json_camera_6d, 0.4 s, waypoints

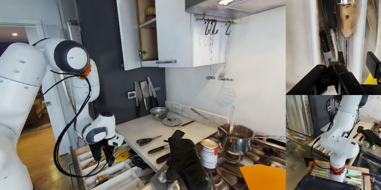R -209 417 864, -6 93 37, -52 -35 78, 38. Camera 566, -9 -97 -24
{"arm": {"position": [-0.209, 0.417, 0.864], "rotation": [-0.852, 0.146, -0.503, -0.520, -0.345, 0.781], "gripper": 0.038}}

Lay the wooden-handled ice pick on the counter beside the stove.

{"arm": {"position": [-0.207, 0.428, 0.873], "rotation": [-0.842, 0.147, -0.520, -0.535, -0.359, 0.765], "gripper": 0.037}}
